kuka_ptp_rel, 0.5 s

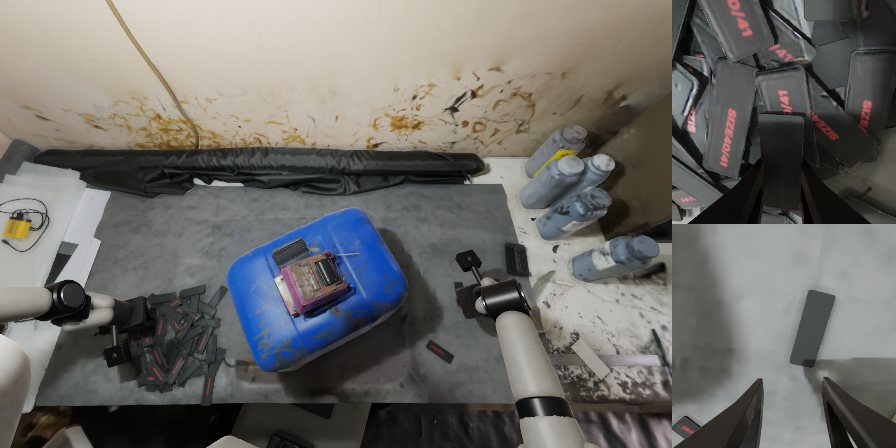R joints -13 46 -25 -93 5 60 -37, 480 -324 65, 14 6 -99, 57 -82 3, 38. L joints -23 80 -80 -83 -67 -18 -3, 169 431 20, -1 -10 -99, -56 82 -8, 21. Torso joints 688. Base. Camera 234 -67 822, 40 14 -90, 33 -94 0

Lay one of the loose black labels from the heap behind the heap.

R: GRIP(37.9)
L: PTP_REL {A1 -4.74, A2 5.57, A3 -2.61, A4 -6.57, A5 0.26, A6 -1.00, A7 -0.99}
L: GRIP(11.8)
